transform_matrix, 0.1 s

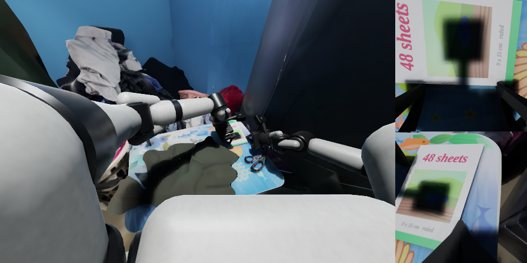R 509 -194 13, 62 42 -66, 45 -88 -14, 0. L 518 -85 18, 10 -34 -93, -96 -28 0, 80. Base. Camera 63 59 539, 68 -1 -73, 0 -100 1
right matrix: 0.640 0.448 0.624 0.509 0.209 -0.884 0.419 -0.194 0.739 -0.138 -0.659 0.013; gripper: 0.000
left matrix: 0.264 -0.960 0.096 0.518 -0.897 -0.280 -0.342 -0.085 0.356 0.005 -0.935 0.018; gripper: 0.080
base: 0.000 0.000 0.000

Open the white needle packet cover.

right matrix: 0.640 0.449 0.623 0.508 0.210 -0.883 0.420 -0.191 0.739 -0.139 -0.659 0.013
left matrix: 0.264 -0.960 0.097 0.519 -0.897 -0.281 -0.341 -0.085 0.354 0.003 -0.935 0.017
